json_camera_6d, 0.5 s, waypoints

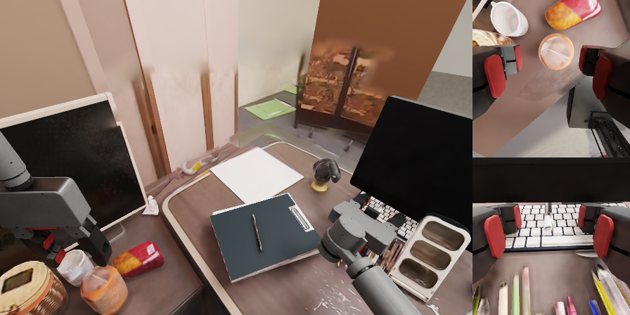R 571 201 883, 74 -8 67, 62 48 -62, 106. L -431 279 624, -1 79 62, 100 2 -1, 106. Base. Camera 732, -1 -80 -60
{"right": {"position": [0.571, 0.201, 0.883], "rotation": [0.267, -0.876, -0.402, 0.621, 0.476, -0.623], "gripper": 0.106}, "left": {"position": [-0.431, 0.279, 0.624], "rotation": [0.023, -0.617, 0.787, 1.000, 0.019, -0.015], "gripper": 0.106}, "base": [0.000, 0.000, 0.000]}

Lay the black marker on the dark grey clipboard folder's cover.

{"right": {"position": [0.572, 0.200, 0.885], "rotation": [0.267, -0.876, -0.403, 0.620, 0.476, -0.624], "gripper": 0.052}, "left": {"position": [-0.431, 0.279, 0.624], "rotation": [0.023, -0.617, 0.787, 1.000, 0.019, -0.014], "gripper": 0.106}, "base": [0.000, 0.000, 0.000]}
